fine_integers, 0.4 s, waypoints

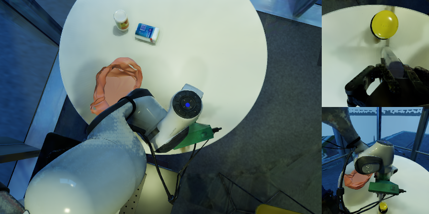R 409 -222 75, 0 0 -100, -55 83 0, 32. Camera 315 -186 921, 14 4 -99, 30 -95 0
40903,-22152,7513,9014,-30048,-33,3207

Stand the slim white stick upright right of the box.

40816,-22176,11899,9030,-30025,-39,1216
